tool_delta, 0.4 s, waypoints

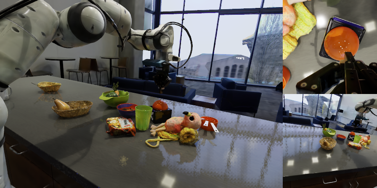R 118 216 880, -1 100 -1, -63 0 78, 0. Camera 387, 1 26 97, 100 -4 0

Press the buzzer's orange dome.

R497499529500500500500
